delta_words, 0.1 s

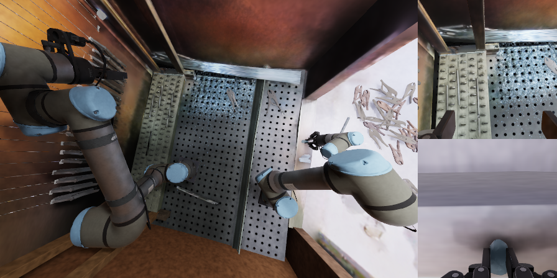R 601 1092 96, -21 98 3, -17 -1 -99, 19. L -421 447 314, 12 88 47, 97 0 -25, 88. Camera 1160, -13 99 11, 99 13 0

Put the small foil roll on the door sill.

R right 1 up 1 near 1 tipaway 0 close 13
